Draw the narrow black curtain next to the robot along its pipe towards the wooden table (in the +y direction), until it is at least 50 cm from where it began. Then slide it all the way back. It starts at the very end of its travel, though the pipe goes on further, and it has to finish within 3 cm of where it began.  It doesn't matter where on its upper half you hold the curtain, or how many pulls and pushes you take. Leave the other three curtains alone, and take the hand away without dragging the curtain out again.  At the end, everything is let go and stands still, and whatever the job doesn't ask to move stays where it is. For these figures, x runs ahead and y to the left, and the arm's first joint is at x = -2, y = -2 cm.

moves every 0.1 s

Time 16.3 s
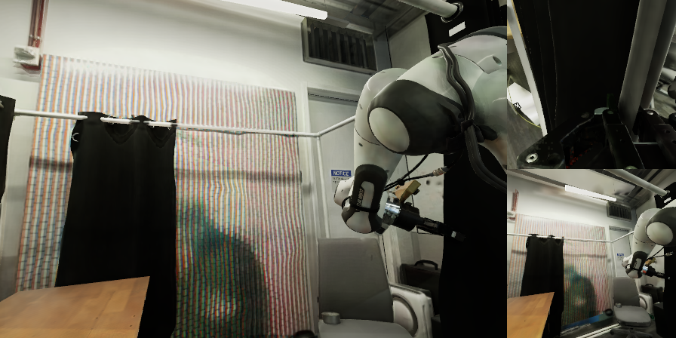C490 R645523431588543480478499402011e567461331

R502500502500499500530
R502500502501499500530
R501500499502501500522
R500500495502503501514
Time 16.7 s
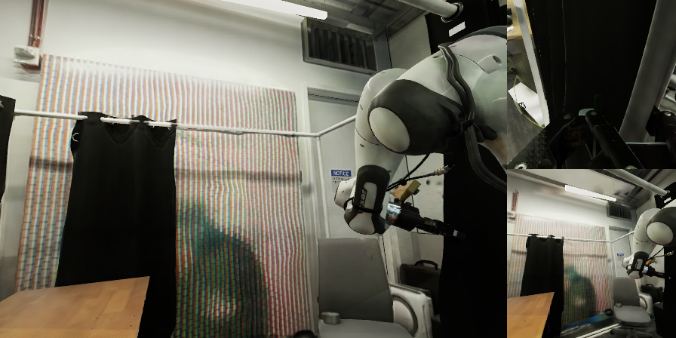C490 R646522433589542483482498402039e567461331

R498502493502504501505
R496503493502504501500
R495503493502504501500
R495503493502504501500
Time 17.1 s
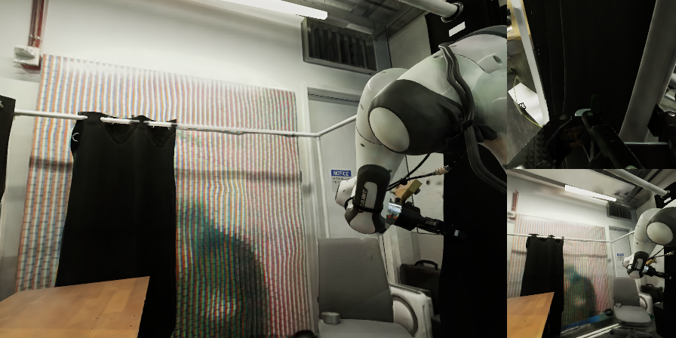C490 R647522433589542483481499402041e567461331

R496503494501503501500
R496501495
R497500496
R498499498
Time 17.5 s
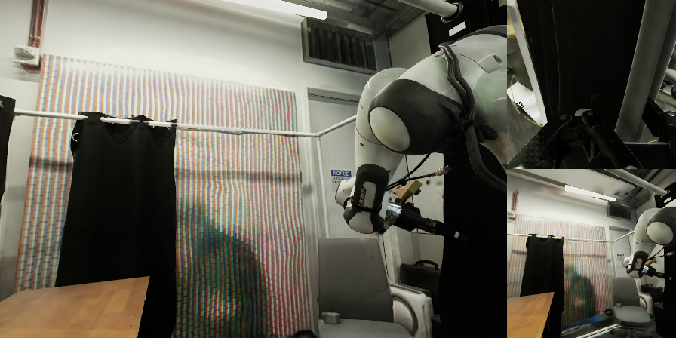C490 R646523431588543481479500402041e567461331

R494497500500500500540
R490494502500500500540
R479489504500500500538
R470483507500500499529
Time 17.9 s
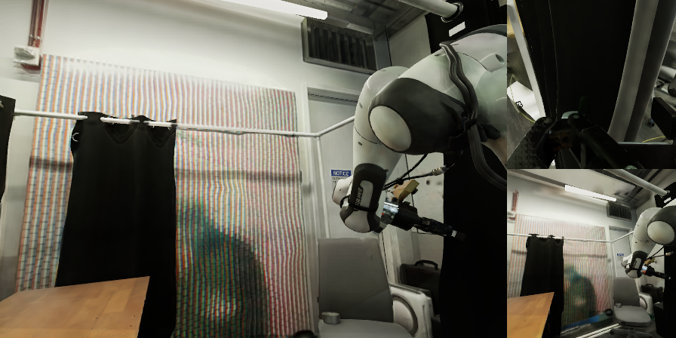C490 R643522431588544481479500402060e567461330

R458478510500500499521
R450475513499499499513
R453475512
R460477512
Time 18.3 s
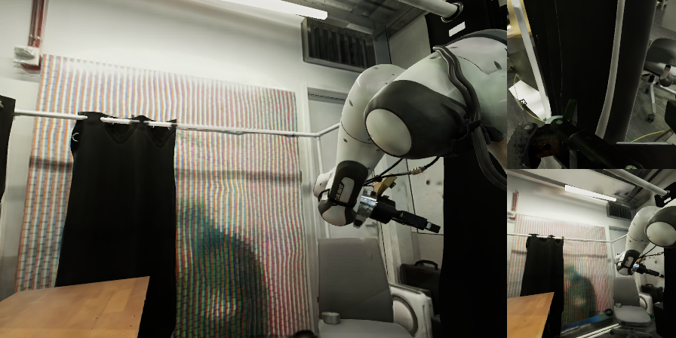C490 R630517433588543481478501402081e564463330

R474482509
R485486508
R495491507
R501494506
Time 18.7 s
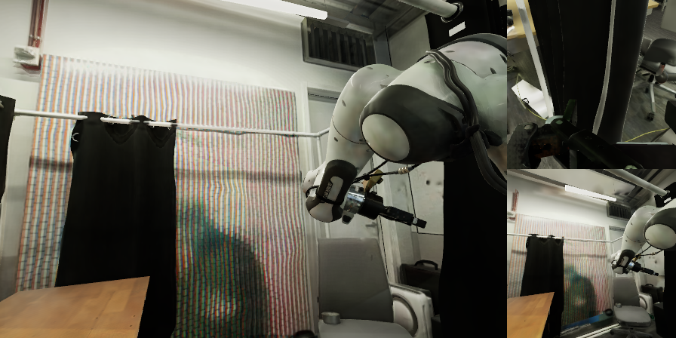C490 R622513434588543482479502402081e562464330

R503495506
R504495505
R503495505
R502495505
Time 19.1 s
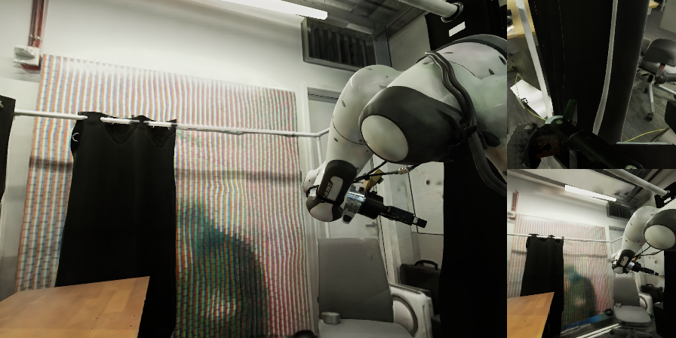C490 R622513435588543481479501402081e562464330

R502496505
R501497503
R500498502
hold
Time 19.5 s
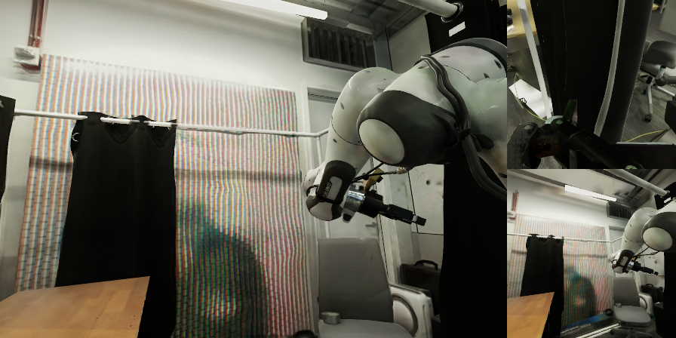C490 R623512436588543481479499402081e562465332

hold
hold
hold
hold
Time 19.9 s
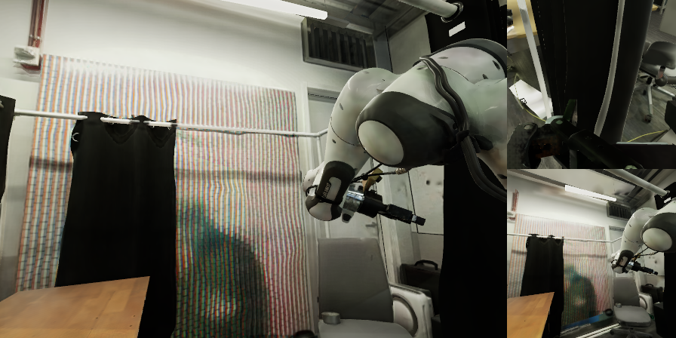C490 R622512436588542481479499402081e561465332

hold
hold
hold
hold
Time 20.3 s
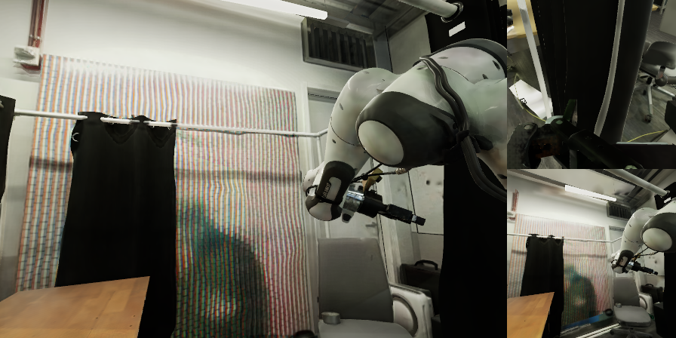C490 R622512436588542481479499402081e561465332

hold
hold
hold
hold
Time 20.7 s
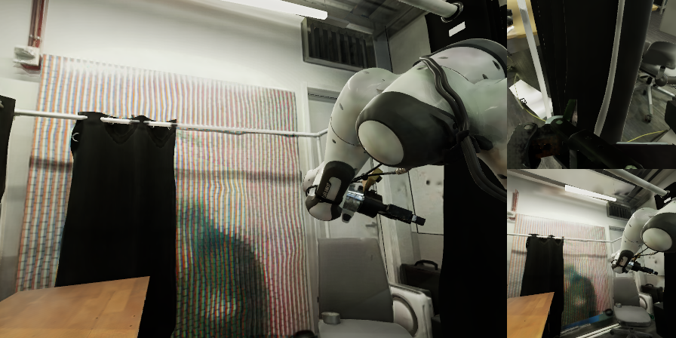C490 R622512436588542481479499402081e561465332

hold
hold
hold
hold
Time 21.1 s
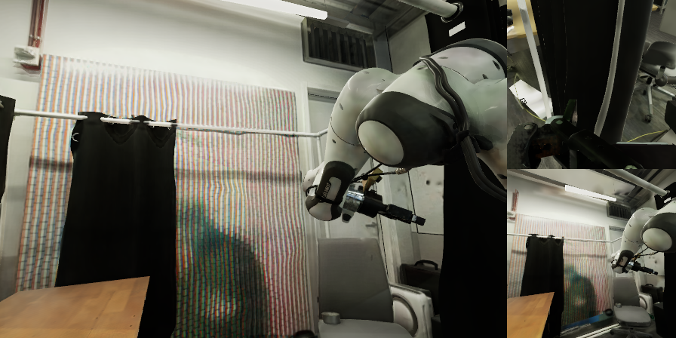C490 R622512436588542481479499402081e561465332

done
